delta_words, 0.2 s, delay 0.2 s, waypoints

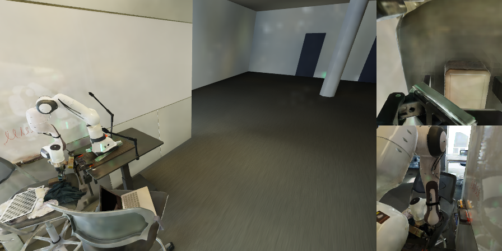R -1110 1090 1197, -15 99 4, 43 11 -90, 82. Camera 1074, 0 43 90, 100 0 0

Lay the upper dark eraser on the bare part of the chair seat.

R right 4 up 41 near 2 tipaway 0 open 6
